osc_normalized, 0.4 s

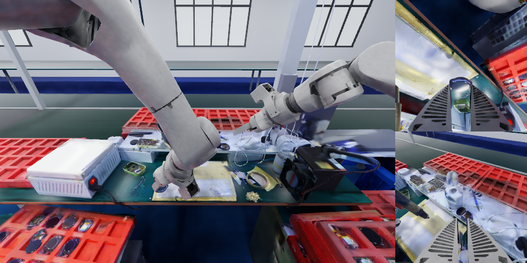R 589 -138 216, 58 40 -71, 57 -82 0, 19. L 469 163 53, 40 41 -82, -72 69 0, 44. Base. Camera 43 23 539, 86 0 -51, 0 -100 0

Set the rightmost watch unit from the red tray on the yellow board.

[0.000, 0.000, 0.000, 0.000, 0.000, 0.000, 0.66, -0.003, -0.043, -0.128, 0.001, 0.004, -0.027, 0.42, 0.000, 0.000, 0.000]
